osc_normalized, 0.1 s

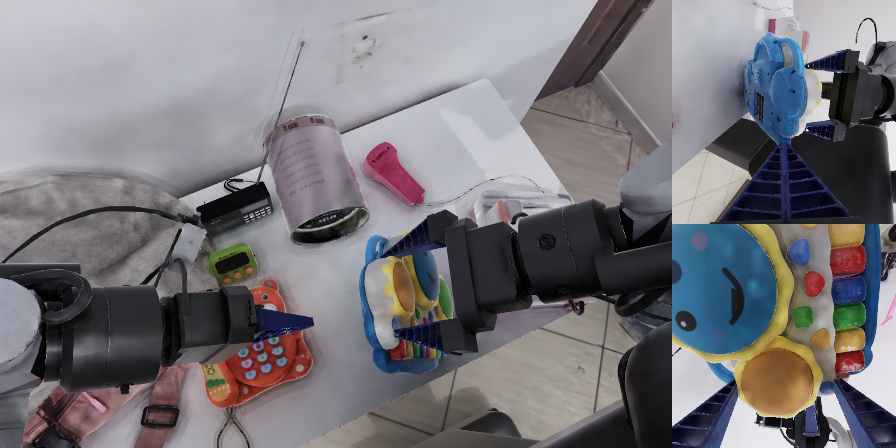R 277 83 193, 27 71 -65, -92 38 3, 89. L 286 191 220, -16 -85 -50, -9 -50 86, 3. Camera 186 199 746, 33 -15 -93, -42 -91 0

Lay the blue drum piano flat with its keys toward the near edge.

[0.000, 0.000, 0.000, 0.000, 0.000, 0.000, 0.08, -0.012, 0.030, 0.017, 0.020, -0.006, 0.003, 0.95]
